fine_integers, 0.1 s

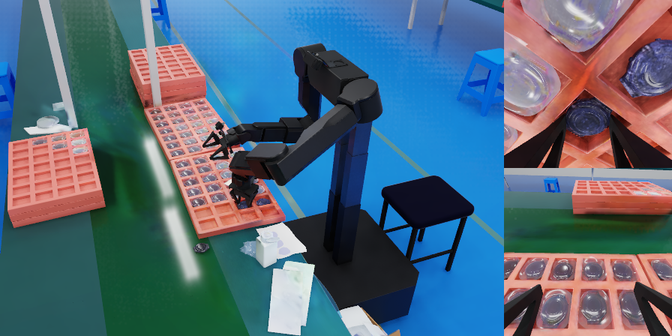R 446 -223 124, 94 3 -34, 4 -100 2, 99. L 382 52 28, -1 -2 -100, -64 77 -1, 46. Camera 862 1487 1235, -28 -78 -56, -94 34 0
44619,-22273,12374,-25636,-610,-18016,9900,38199,5155,2840,10660,-29373,259,4614

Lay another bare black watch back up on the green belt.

44619,-22273,12374,-25636,-610,-18016,9899,38333,5302,3384,10652,-29368,244,2957
